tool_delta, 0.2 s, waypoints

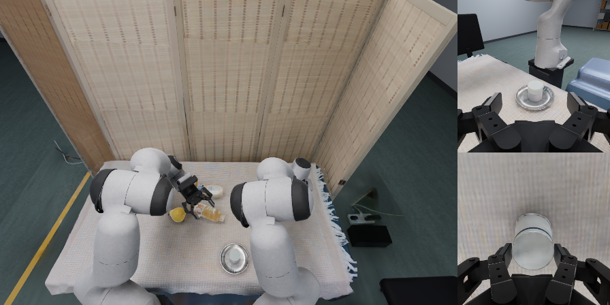R 333 1062 619, -2 100 0, -8 0 -100, 55. L -80 962 502, 65 30 -69, -73 0 -69, 85. Camera 1141, 2 74 67, 100 -3 0

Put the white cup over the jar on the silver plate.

R507501511499502500499 L500500500500500500501
